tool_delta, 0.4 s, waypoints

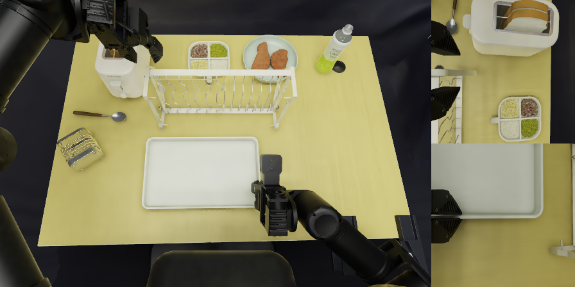R 145 844 144, -2 92 39, 100 1 1, 4. L -184 601 444, -1 98 21, 100 0 1, 47. Camera 870, 1 95 32, 100 -1 0

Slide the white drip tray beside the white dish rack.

R504502489499500500530 L500500500500500500501
